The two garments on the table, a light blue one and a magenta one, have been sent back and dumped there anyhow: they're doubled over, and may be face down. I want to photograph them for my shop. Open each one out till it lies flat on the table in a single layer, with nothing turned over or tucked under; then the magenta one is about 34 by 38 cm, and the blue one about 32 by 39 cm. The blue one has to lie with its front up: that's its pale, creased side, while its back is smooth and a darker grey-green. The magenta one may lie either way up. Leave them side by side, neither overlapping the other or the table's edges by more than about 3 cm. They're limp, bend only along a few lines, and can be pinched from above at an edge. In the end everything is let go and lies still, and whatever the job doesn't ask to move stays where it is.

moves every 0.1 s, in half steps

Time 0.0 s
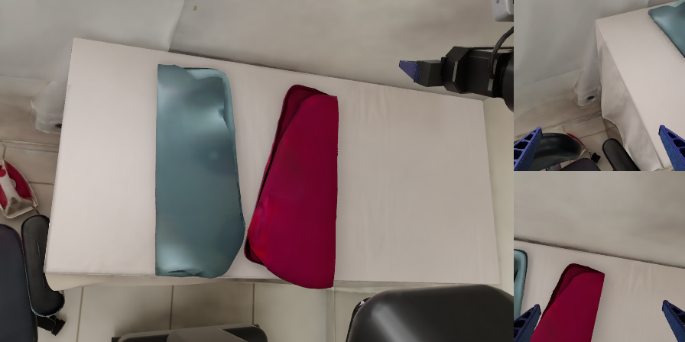C569 R605632328487581557598503519104e660606264 L449664268524557578595502469103e459621155

L548502522486492500460
L595504542470486501460
L624508546463492504460
L623512545463490504470
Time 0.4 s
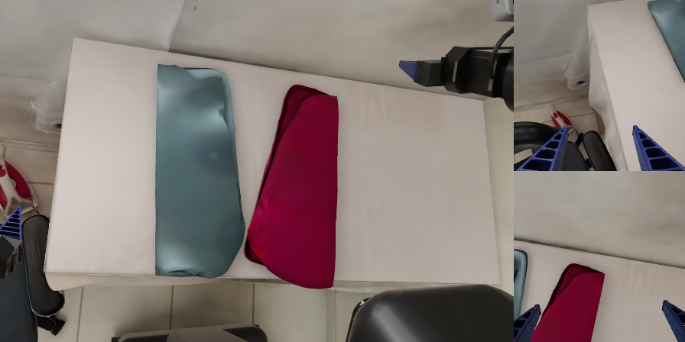C569 R605632328487581557598503519104e660606264 L465664275517571568598496480052e452603166

L630512545462488502483e427412666
L644512550460486501494e415458719
L652512551461482504500e424494769
L657508554461480504500e459518809
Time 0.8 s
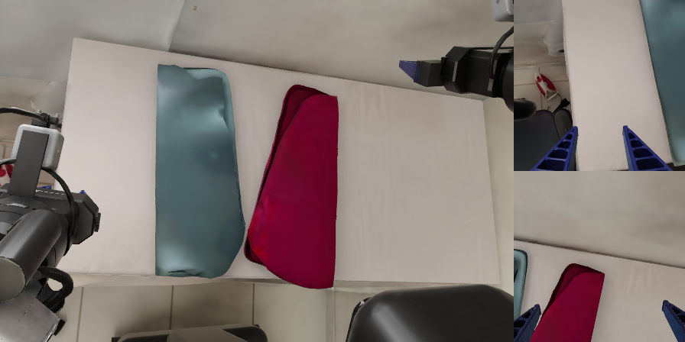C569 R605632328487581557598503519104e660606264 L486668281512587548599491491041e442594198

L662504558468482504500e509524811
L659504555474486506500e561516775
L647512545477490501500e595508716
L626518537480492501500
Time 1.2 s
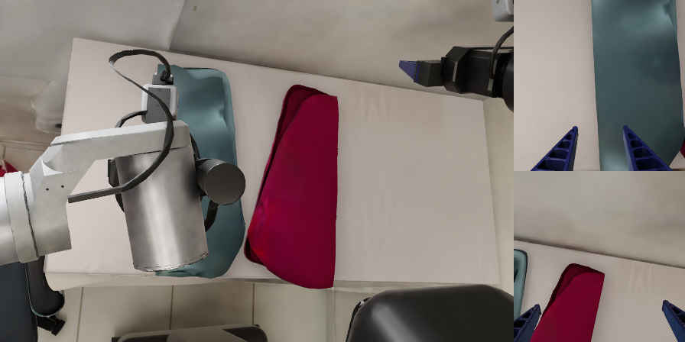C569 R605632328487581557598503519104e660606264 L517671291507595531600492503041e453598248

L611526529479488502500
L615528527477490501500
L614532526478490499500e625492573
L614534526480488501500e629492556
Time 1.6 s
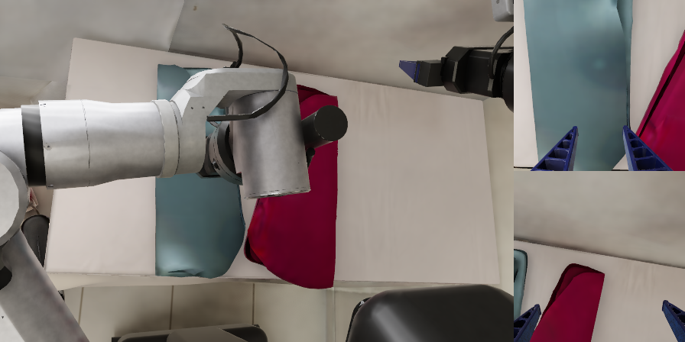C569 R605632328487581557598503519104e660606264 L542677296505599515599494510041e475599267

L562518519489492502500
L514504508
L496498502
hold
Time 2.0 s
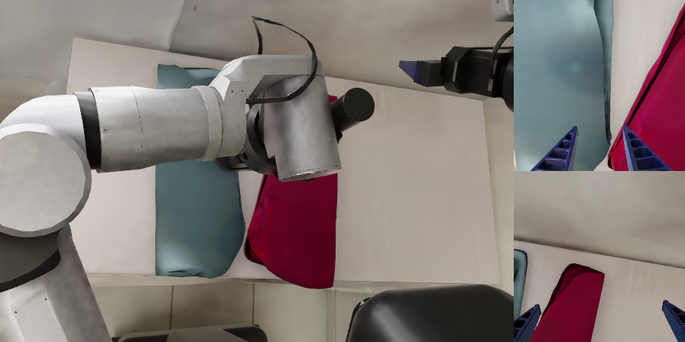C569 R605632328487581557598503519104e660606264 L547679297504599513599494513041e484600271

hold
L500528500
L504558501
L504574498497500500500
L504572498
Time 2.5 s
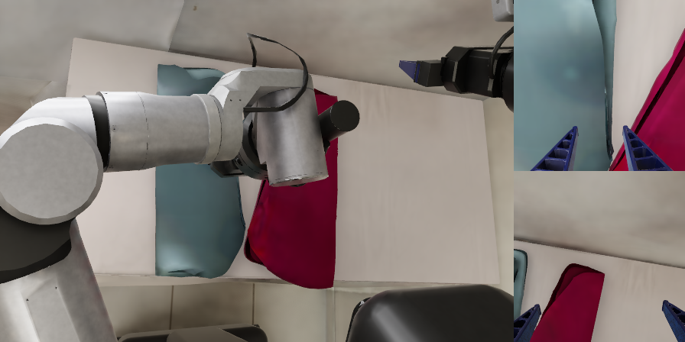C569 R605632328487581557598503519104e660606264 L548690297504599512599494513041e485604272

L502560501
L500550500
L500534503
L502526501
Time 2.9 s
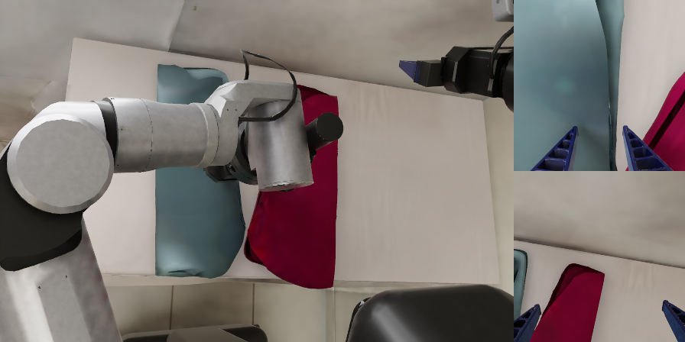C569 R605632328487581557598503519104e660606264 L548699297504599511599495513041e486609274

L502516501
L500514500
L500510500500500500460
L500508500500500500460e504494501
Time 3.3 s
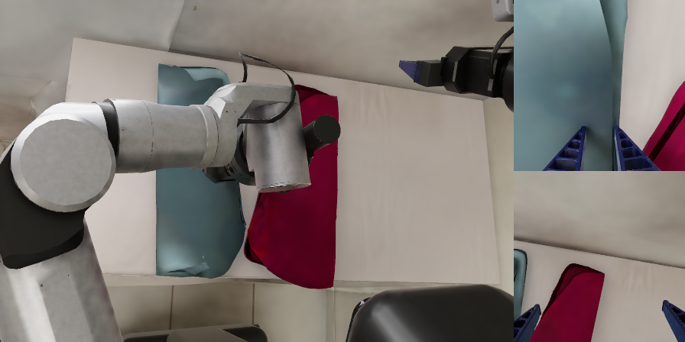C569 R605632328487581557598503519104e660606264 L548700298504599511599495513018e486609274

L503506502498500499474
L500500500500500500492
L500500500500500500492
L500502500500500500492
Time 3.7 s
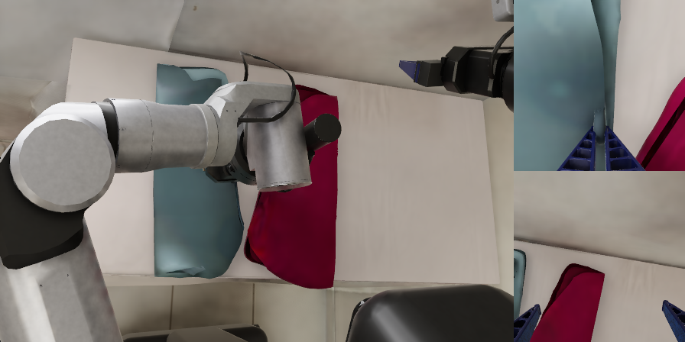C569 R605632328487581557598503519104e660606264 L548700298504599511599495514010e486609274

hold
hold
L497478500501502496492
L496454502501502488492
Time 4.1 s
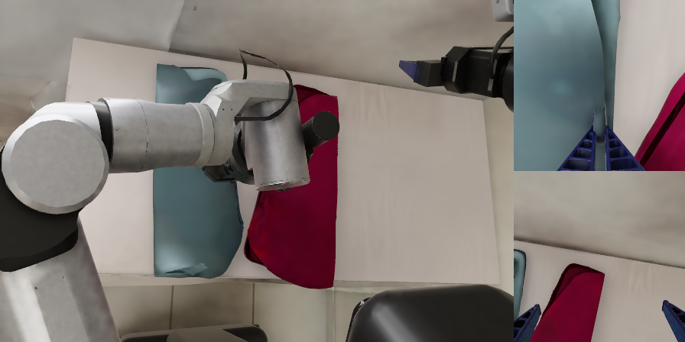C569 R605632328487581557598503519104e660606264 L547697297506599511599493513010e484608273

L495440504502502487492
L498440503504502488492
L502462501503502492492
L503488500
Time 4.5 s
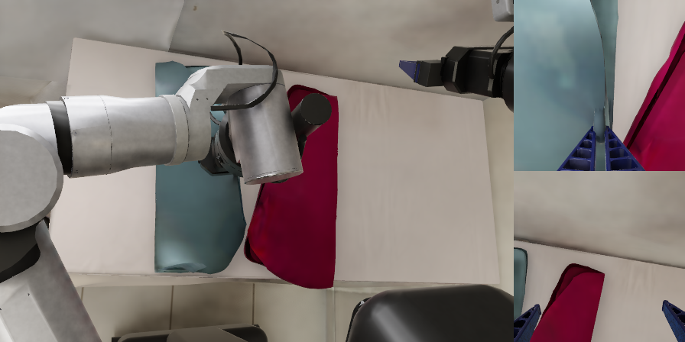C569 R605632328487581557598503519104e660606264 L546688298513598512598486512010e478605270

hold
hold
hold
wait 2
L481464499501504488492
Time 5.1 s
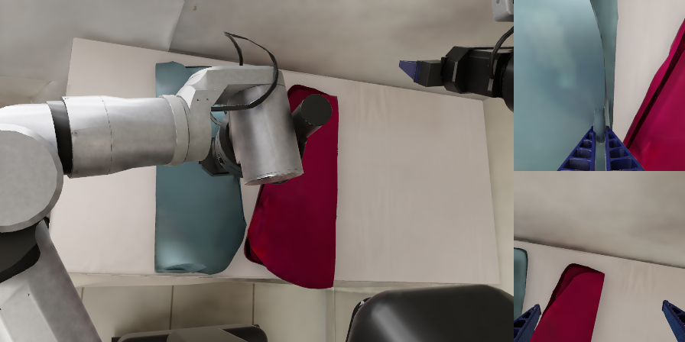C569 R605632328487581557598503519104e660606264 L546687297514598512598484511010e475604269

L460430498502508480492
L437426502503506478492
L432436499501508478492
L422454499499506480492e422480423
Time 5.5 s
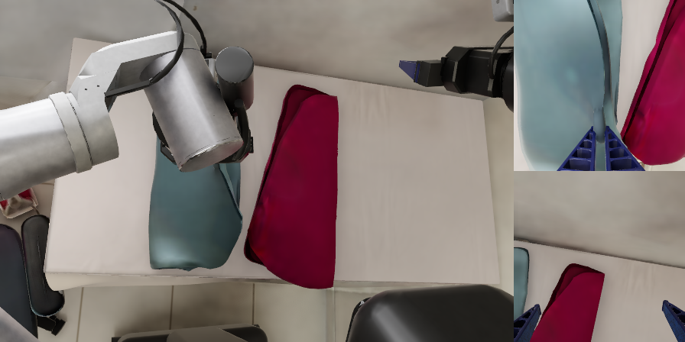C569 R605632328487581557598503519104e660606264 L533673297531594511595469504010e458601256

L418468499501504481492e431482417
L408482499503500482492
L403492498501498481492
L405510497498496482492
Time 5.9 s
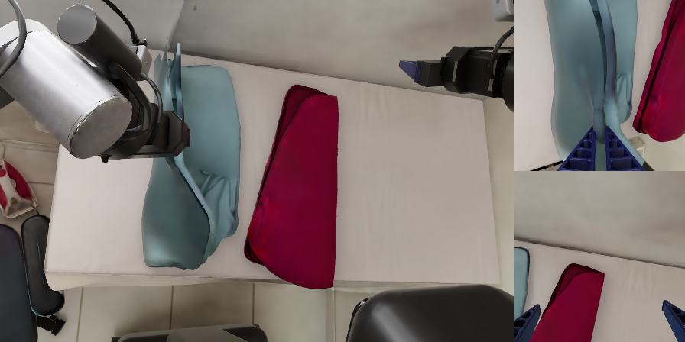C569 R605632328487581557598503519104e660606264 L514669297544589512589455501010e445600240

L408522499499496480492
L411540498499496480492
L416554497497496480492
L425570496496496478492
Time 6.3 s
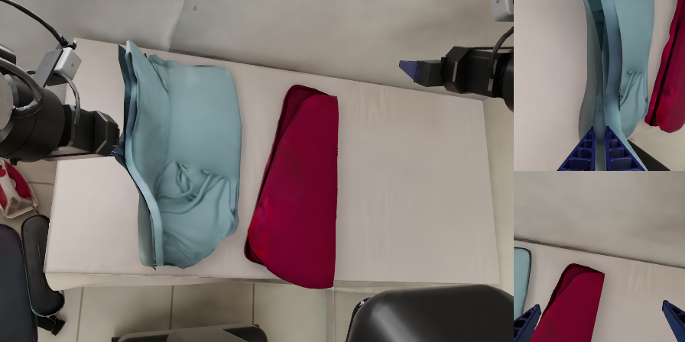C569 R605632328487581557598503519104e660606264 L498676297558580513581441500010e440604230

L429582494496496478492
L438588491495496479492
L452586491495498479492
L460574491495498482492
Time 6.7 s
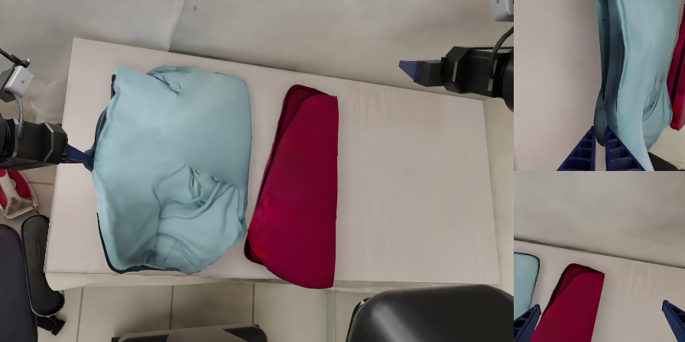C569 R605632328487581557598503519104e660606264 L487692297571570513570429500010e439612232

L462566491496498485492
L463544496497498493492
L463532496
L478514499
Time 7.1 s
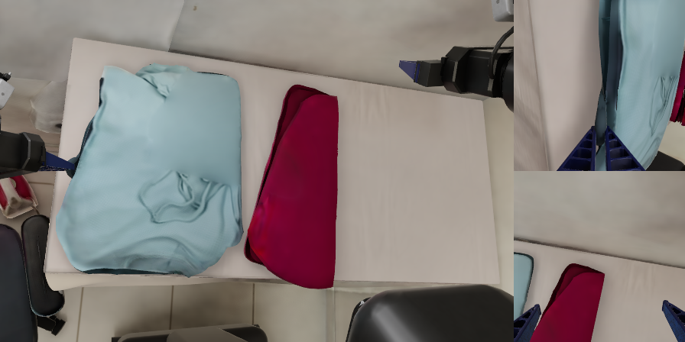C569 R605632328487581557598503519104e660606264 L480700296574566512567426501010e439619235

L491506499
hold
hold
R479526481492506501460 L500502497498498499520
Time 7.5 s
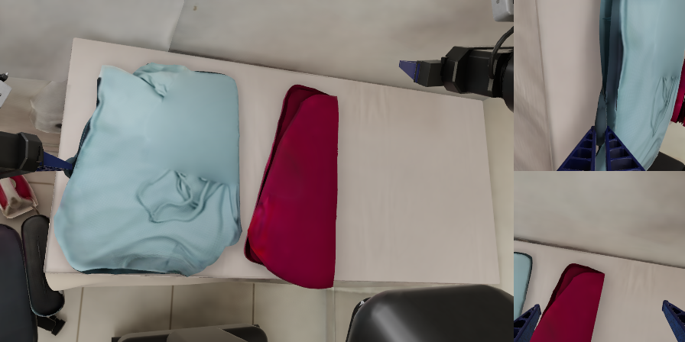C569 R605633327487582556598504517097e659606265 L480700296574566513567426502012e439619235

R459550461484514501460 L498502499498500499520
R448562452483514500460 L494492498500500500514
R448560452483514500470e479484512 L488482499
R448560452482512502483e479478509 L468456500
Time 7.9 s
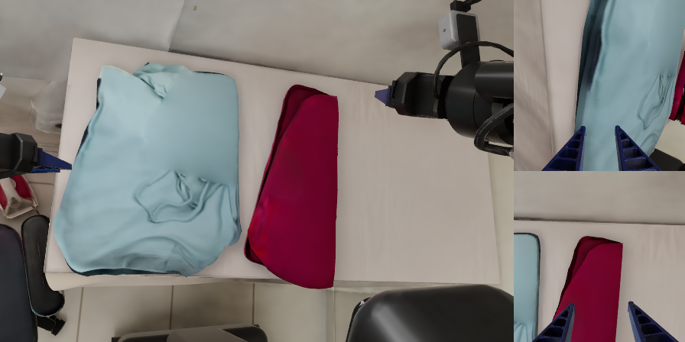C569 R595645318492589546600507505044e654606269 L478698295574566512567425502028e439618234

R455558456483514500494 L454436502
R450560453482514502500 L464422509506498509500
R451560451482514502500 L489418509507498517500
R453560452483514500500e467488516 L512404511510498524500
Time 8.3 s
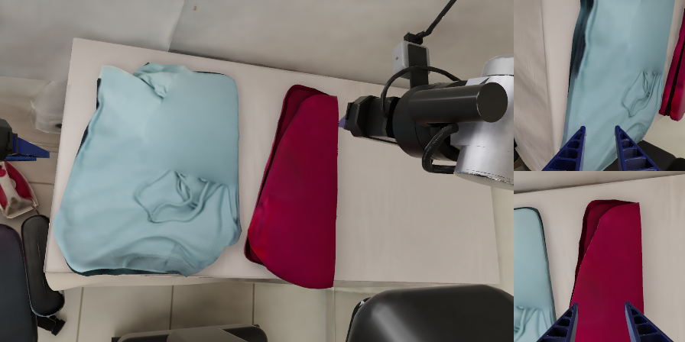C569 R584658308495594534599509491041e647607274 L472682296567572516573432502028e438609229

R451560451481514499500e465482515 L523400509512498528500
R453558455483514500500 L541388512515500530500
R450560453482514502500 L552382512514500532500
R452560454482514502500 L572368516515500530500
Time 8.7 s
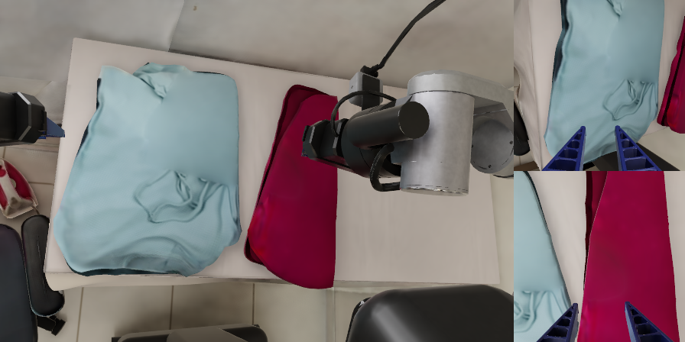C569 R574670298497597522598508479041e640608278 L480659298549584524586450501028e439599221

R450562453482514502500e461510517 L585362515514500529500
R474536472489508502500e478498507 L556416510510502517500
R496508495 L519474504507504505500
L496502499
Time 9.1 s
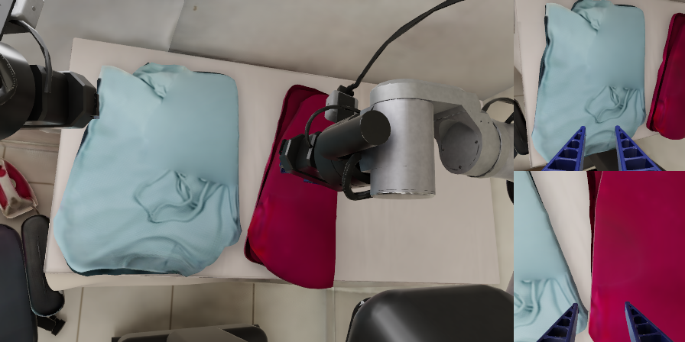C569 R569676293497599516596507474041e636609280 L489645300541587528591458498028e440596223

hold
hold
L497502500
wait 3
R494530501500502500500
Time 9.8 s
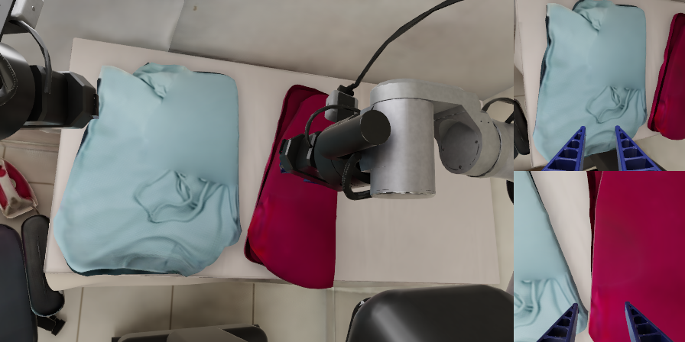C569 R569677294497599516596508474041e635610280 L489645300540587528591459498028e440596223

R488558504500504500500
R488574496497504500500
R488574496499504502500
R495564497
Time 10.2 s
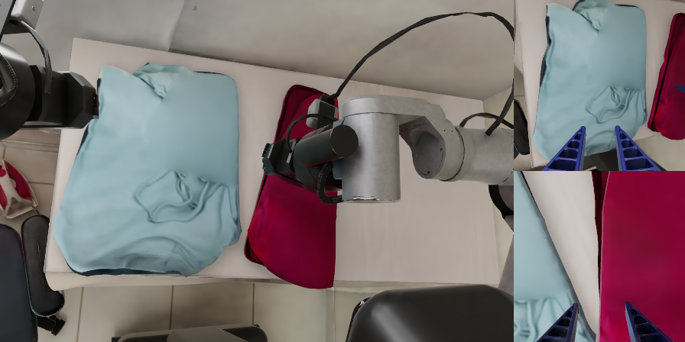C569 R566690295496598517595509471041e634616281 L489645300540587528591459498028e440596223

R500552493
R501536496
R502526494
R501518496
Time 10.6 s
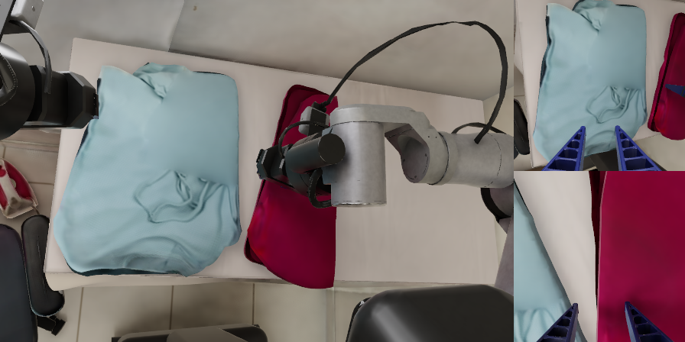C569 R566696294496598517595509471041e634619281 L489645300540587528591459498028e440596223

R501516496
R502514497498502499460
R505514496498502499460
R502512497498500499474
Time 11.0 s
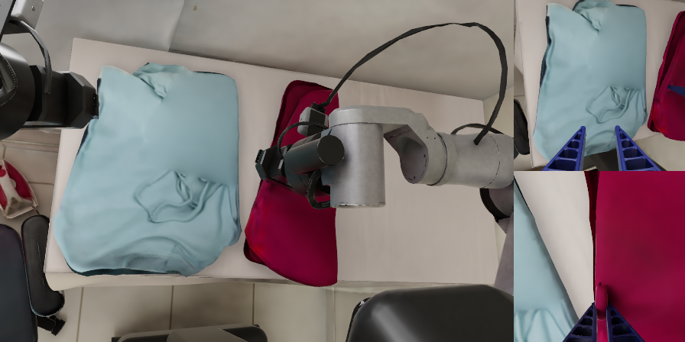C569 R565697294495598517595509471010e633620281 L489645300540587528591459498028e440596223

R505510496498500499491
R505510496498500499492
R505510496498500499492
R505510496
R505510496
R505510496
R505510496
R505510496
R505510496
R505510496
R505510496
R505510496
R505510496
R505510496
R505510496
R505510496
R508480496500496503492
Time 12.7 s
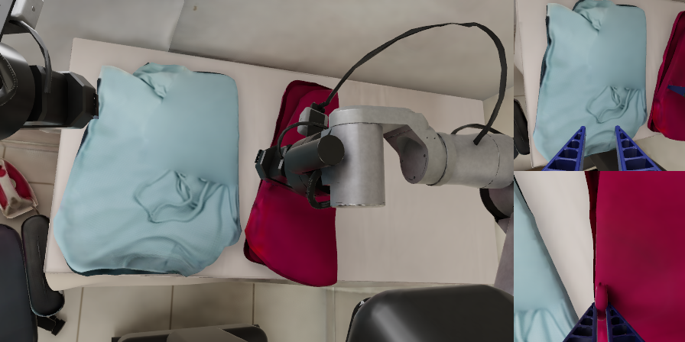C569 R566696294495598517595510472010e635619281 L489645300540587528591459498028e440596223

R513450495504492508492
R521428498506488512492
R524422500505486513492
R540420502506484516492
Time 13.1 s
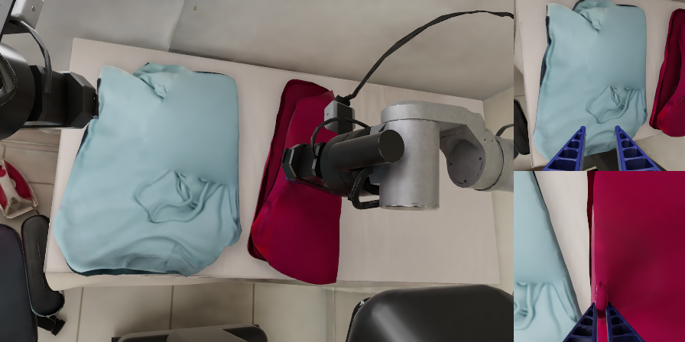C569 R571682293485597518596519481010e646613275 L489645300540587528591459498028e440596223

R553420501506482519492
R570432498503484517492
R576442497503486517492
R583460497501492516492
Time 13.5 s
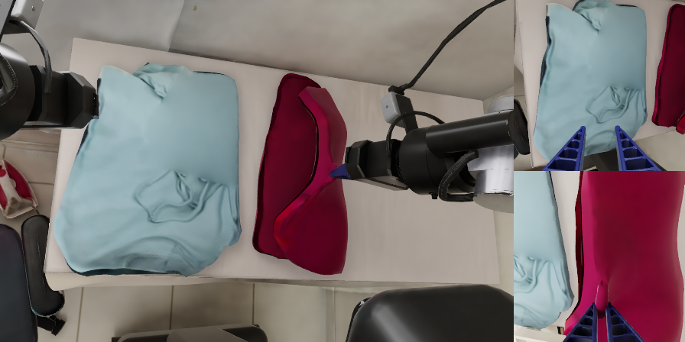C569 R586668293470594517595532494010e665606258 L489645300540587528591459498028e440596223

R590476497502496514492
R596488496502500514492
R597494495500504514492
R597514495498504513492
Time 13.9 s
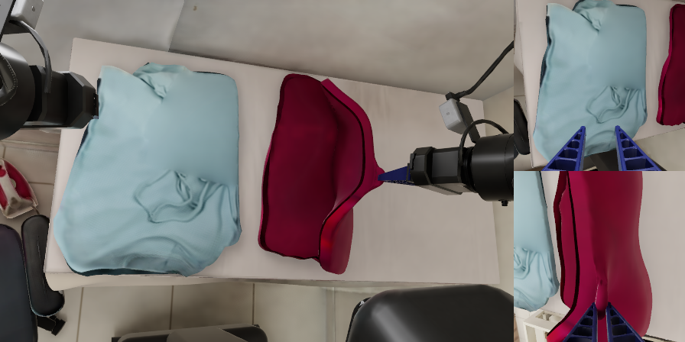C569 R604665292459589518591542497010e675598235 L489645300540587528591459498028e440596223

R597532497499504512492
R592548494498504510492
R586558492498504510492
R578570494496504512492
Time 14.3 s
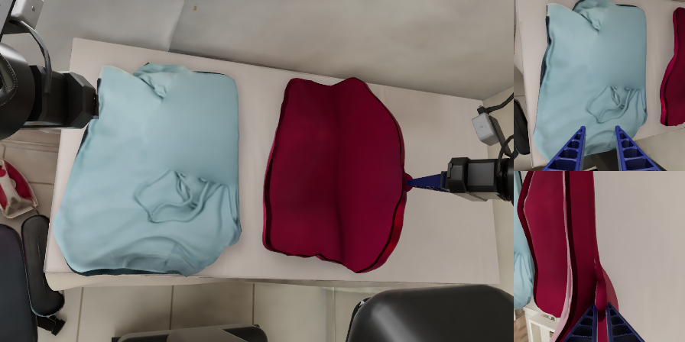C569 R622674292451585520586551498010e676593224 L489645300540587528591459498028e440596223

R571582489495504511492
R558586487496504509492
R549588483495502507492
R537574489495502507491
